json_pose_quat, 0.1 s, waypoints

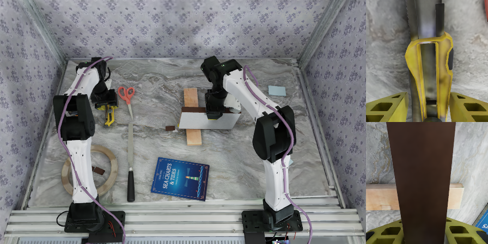R 373 -104 127, -1 13 -99, -100 -4 1, 22. L 469 321 20, 0 -3 -100, 12 -99 3, 35. Camera -144 3 971, 49 0 -87, 0 -100 0
{"right": {"position": [0.373, -0.104, 0.127], "rotation": [0.042, -0.721, 0.690, 0.047], "gripper": 0.022}, "left": {"position": [0.469, 0.321, 0.020], "rotation": [0.017, 0.998, 0.062, -0.002], "gripper": 0.035}}

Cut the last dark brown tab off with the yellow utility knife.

{"right": {"position": [0.374, -0.103, 0.122], "rotation": [0.044, -0.722, 0.689, 0.047], "gripper": 0.000}, "left": {"position": [0.467, 0.327, 0.018], "rotation": [0.004, 0.998, 0.062, -0.001], "gripper": 0.000}}
